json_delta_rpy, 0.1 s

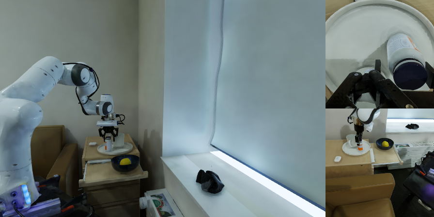R 664 319 119, 9 8 -99, -66 75 0, 60. Camera -217 -859 547, 78 61 -13, 61 -79 -1

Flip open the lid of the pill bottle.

{"arm": {"position": {"x": -0.5, "y": -0.5, "z": 9.0}, "rotation": {"roll": 0.2, "pitch": -0.4, "yaw": -0.5}}}
